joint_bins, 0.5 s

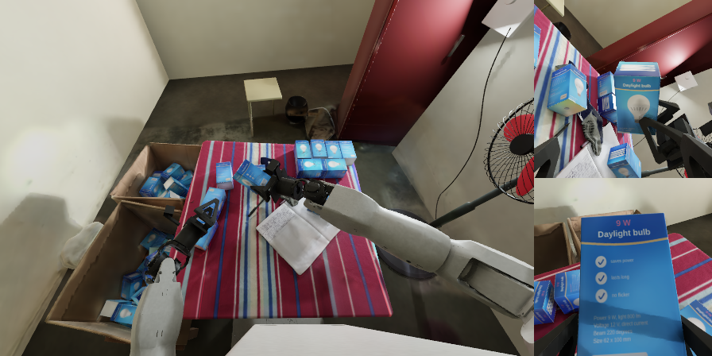R joints -32 -37 65 100 -43 -13 6, 544 92 224, 45 83 -34, 88 -48 -1, 66. L joints -30 6 12 -119 68 32 13, 439 238 234, 89 -44 -11, -12 -46 88, 89. Torso joints -161. Base. Head 0 57. Camera 160 62 830, 55 0 -84, 0 -100 0

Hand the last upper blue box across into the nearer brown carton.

128 130 132 129 132 132 133 179 133 128 122 130 128 127 133 254 128 128 128 128 128 128
